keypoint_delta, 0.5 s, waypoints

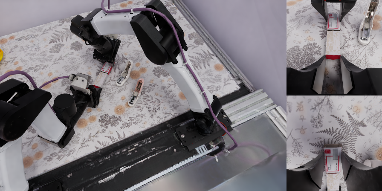R -148 668 524, 13 91 39, 95 0 -32, 37. L -192 673 397, 32 18 93, 95 0 -33, 32. Camera 690, 0 88 47, 100 0 0

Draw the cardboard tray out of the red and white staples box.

R500500500505500498496500501 L493486477496505500504505497
